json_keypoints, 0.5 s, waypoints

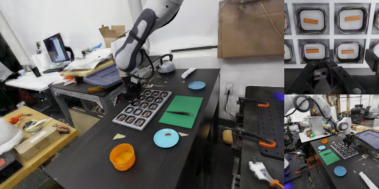R 710 -29 29, -1 0 -100, 5 100 0, 58. Camera 225 530 450, 54 -70 -47, -84 -50 -22
{"arm": {"points": [710.6, -29.6, 148.9, 707.9, -68.4, 28.9, 711.5, 9.5, 28.9]}}

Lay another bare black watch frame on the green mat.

{"arm": {"points": [659.7, 34.4, 177.5, 656.7, -4.4, 57.4, 660.3, 73.9, 57.6]}}
